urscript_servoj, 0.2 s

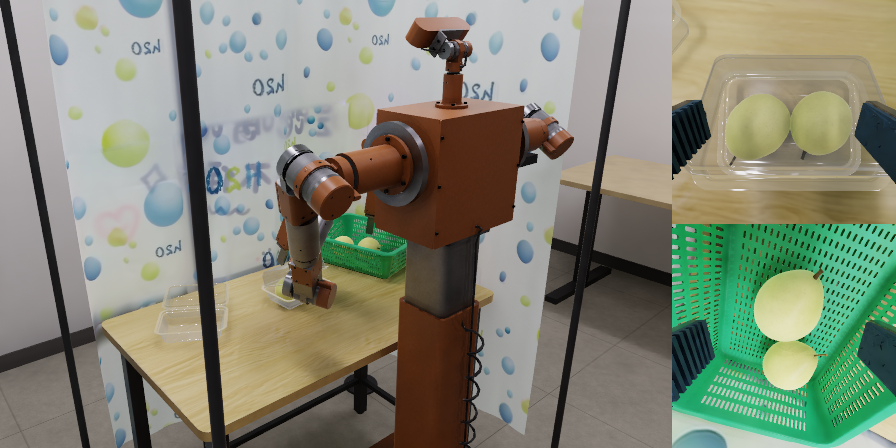R joints -59 112 -92 96 -23 -117 -35, 541 -296 139, 18 -1 -98, -56 82 -11, 87. L joints -111 -108 149 -98 17 112 -58, 488 66 142, 46 4 -89, 10 -100 0, 88. Camera -779 960 802, 72 -60 -34, -64 -77 0
servoj([-1.0259, 1.9563, -1.6046, 1.6669, -0.3952, -2.0427, -0.6080]) # right
rq_move(2) # right
servoj([-1.9422, -1.8909, 2.5923, -1.7108, 0.3053, 1.9501, -1.0074]) # left
rq_move(0) # left

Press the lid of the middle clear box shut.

rq_move(0) # right
servoj([-1.8894, -1.9197, 2.5937, -1.6963, 0.3606, 1.9279, -0.9908]) # left
